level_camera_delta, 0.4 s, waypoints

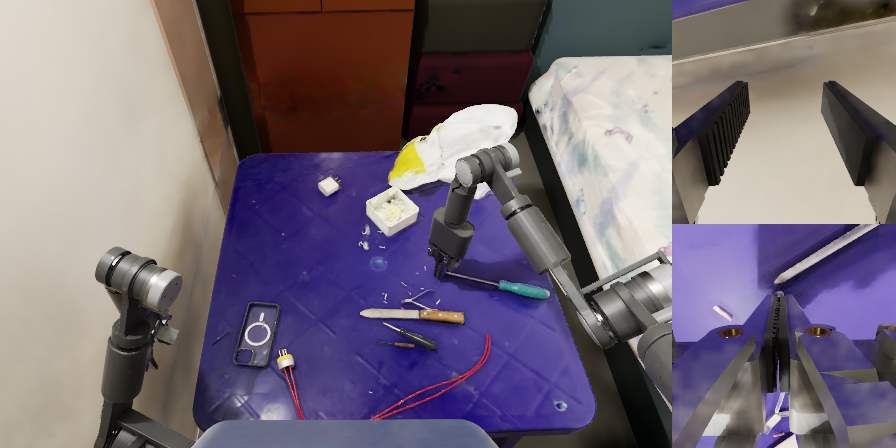R 220 931 581, 0 100 -1, 68 0 -74, 1. L -381 859 360, -16 99 4, -20 0 -98, 46. Camera 957, -2 79 62, 100 3 0

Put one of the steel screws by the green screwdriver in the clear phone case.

R500473501500501500499 L500500500500500500502
